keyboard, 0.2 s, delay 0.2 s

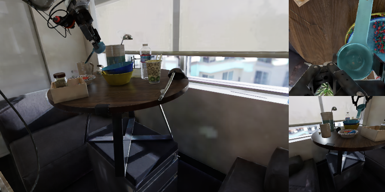R -218 31 762, 37 92 -10, 5 9 99, 60. Camera 228, -2 35 94, 100 6 0

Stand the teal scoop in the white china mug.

> a29 r8 w44 k1 q2 l6 x40
